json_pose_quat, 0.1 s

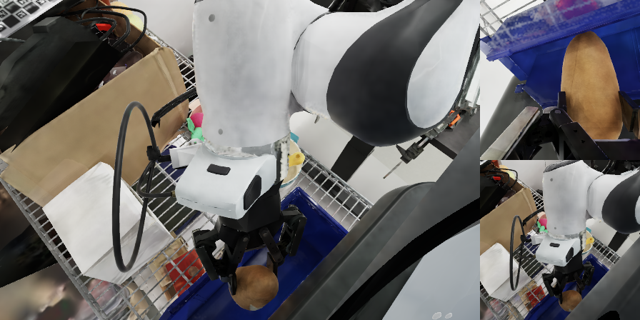R 855 110 182, 33 46 -82, -90 40 -14, 54. Camera 893 129 611, -30 -34 -89, -76 65 0
{"arm": {"position": [0.855, 0.110, 0.182], "rotation": [0.279, -0.537, 0.790, 0.100], "gripper": 0.054}}

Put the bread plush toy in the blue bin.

{"arm": {"position": [0.865, 0.122, 0.145], "rotation": [0.283, -0.518, 0.803, 0.089], "gripper": 0.014}}
